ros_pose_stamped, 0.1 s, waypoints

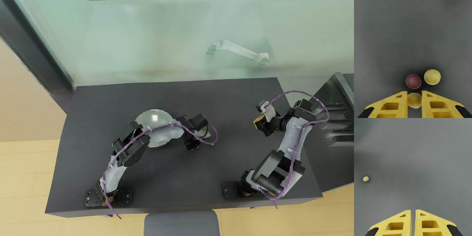R 248 -367 194, 53 45 -72, 65 -76 0, 0. L 233 -92 23, 9 -24 -97, -94 -34 0, 9. Camera -183 10 986, 51 -3 -86, -6 -100 0
right_pose: {position: {x: 0.2480, y: -0.3671, z: 0.1938}, orientation: {x: -0.871, y: -0.320, z: -0.350, w: 0.128}}
right_gripper: {position: 0.0000}
left_pose: {position: {x: 0.2326, y: -0.0922, z: 0.0234}, orientation: {x: 0.813, y: -0.568, z: 0.103, w: 0.073}}
left_gripper: {position: 0.0087}

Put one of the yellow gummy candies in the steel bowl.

right_pose: {position: {x: 0.2477, y: -0.3668, z: 0.1939}, orientation: {x: -0.872, y: -0.319, z: -0.350, w: 0.127}}
left_pose: {position: {x: 0.2501, y: -0.0480, z: 0.1035}, orientation: {x: 0.839, y: -0.530, z: 0.102, w: 0.067}}
left_gripper: {position: 0.0054}
